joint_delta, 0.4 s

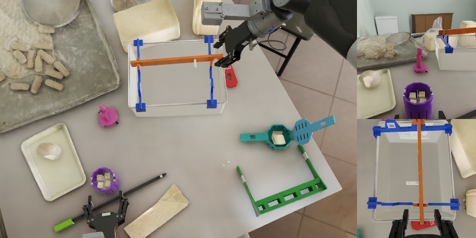R joints 102 43 -125 -59 61 16 58, 566 -243 161, 17 45 -88, 93 -37 0, 45. L joints 43 13 8 -117 -4 0 -1, 347 160 47, 92 -23 -31, -24 -97 0, 70. Camera 181 27 968, 30 -12 -94, -38 -93 0

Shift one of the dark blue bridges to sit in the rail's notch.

R474481504516508490487501 L500500500500500500500499
